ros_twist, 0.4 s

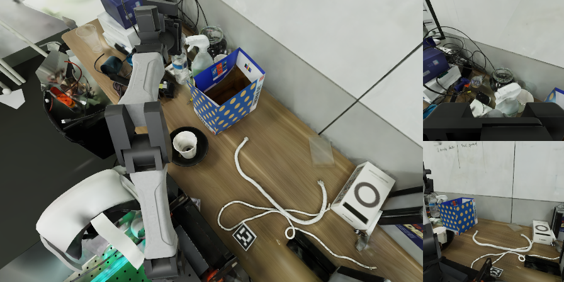R 419 541 288, 75 54 -37, 59 -81 1, 26. Camera 136 2 784, 26 32 -91, 77 -63 0

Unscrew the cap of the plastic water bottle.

twist: {linear: {x: 0.004, y: 0.023, z: -0.039}, angular: {x: 0.03, y: -0.04, z: -0.21}}
gripper: {position: 0.000}
